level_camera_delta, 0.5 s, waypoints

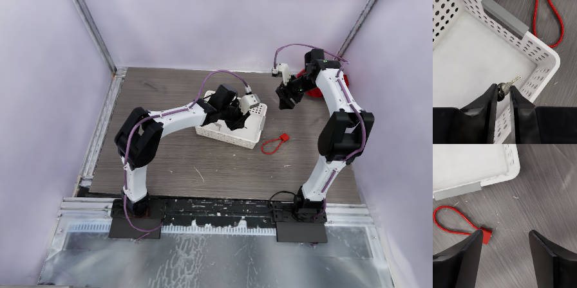R 290 733 600, -47 83 30, 49 -3 87, 55. L 121 779 520, 74 61 26, 34 -1 -94, 15. Camera 909, 2 88 48, 100 -2 0

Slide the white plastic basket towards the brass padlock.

R563497492496503503501 L514514552500503499493
